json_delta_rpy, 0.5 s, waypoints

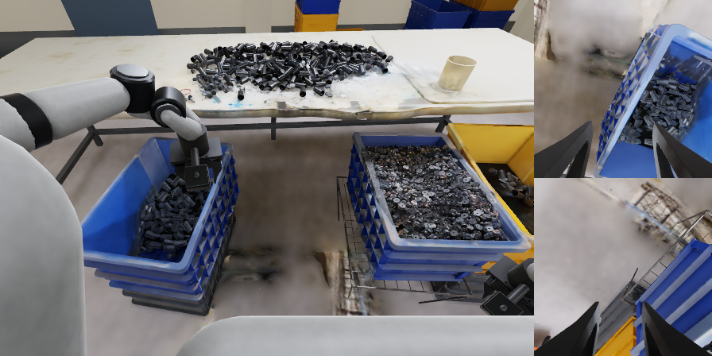R 276 -425 390, -1 1 -100, 85 52 0, 33. L 488 206 544, -1 1 -100, -23 97 1, 49. Base. Camera 65 58 972, 71 0 -71, 0 -100 0

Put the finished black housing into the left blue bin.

{"right": {"rotation": {"roll": 0.1, "pitch": 0.1, "yaw": 0.1}}, "left": {"rotation": {"roll": 0.1, "pitch": 0.0, "yaw": 0.1}, "grip": 0.56}, "base": {"forward": 25.3, "left": 5.2, "turn_left": -0.7}}
